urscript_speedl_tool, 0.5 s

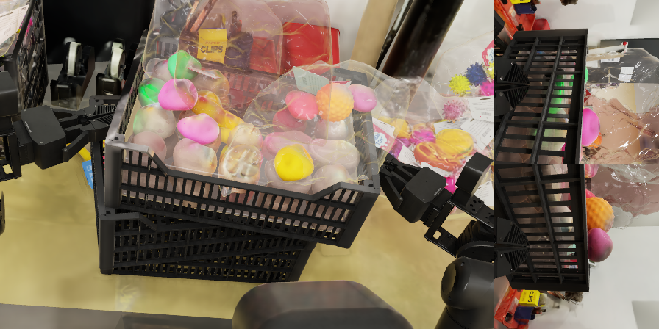R 323 654 686, -75 0 66, 66 0 75, 0. L -88 651 689, 85 0 53, 53 1 -85, 0. Camera 976, 14 72 68, 98 -19 0

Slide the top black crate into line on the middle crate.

speedl(in_tool([-0.001, -0.008, 0.006, -0.01, 0.00, 0.01]), a=5) # right
rq_move(255) # right
speedl(in_tool([0.000, 0.009, 0.004, 0.00, 0.00, 0.01]), a=5) # left
rq_move(255) # left
